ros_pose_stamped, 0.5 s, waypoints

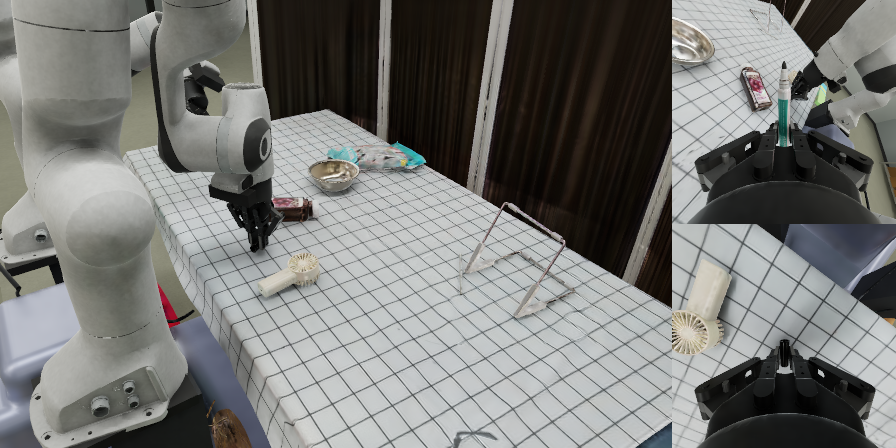R 313 -35 31, 0 0 -100, -49 87 0, 15. L 319 198 156, -3 -79 -61, -72 -40 56, 15. Camera -57 -878 653, 47 70 -54, 83 -56 0
right_pose: {position: {x: 0.3135, y: -0.0347, z: 0.0311}, orientation: {x: -0.252, y: 0.968, z: 0.000, w: 0.001}}
right_gripper: {position: 0.0147}
left_pose: {position: {x: 0.3186, y: 0.1982, z: 0.1561}, orientation: {x: 0.821, y: -0.360, z: 0.160, w: 0.412}}
left_gripper: {position: 0.0148}

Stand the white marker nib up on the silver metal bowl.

right_pose: {position: {x: 0.3146, y: -0.0352, z: 0.0232}, orientation: {x: -0.251, y: 0.968, z: -0.001, w: -0.003}}
right_gripper: {position: 0.0336}
left_pose: {position: {x: 0.3185, y: 0.1982, z: 0.1567}, orientation: {x: 0.821, y: -0.360, z: 0.160, w: 0.413}}
left_gripper: {position: 0.0000}
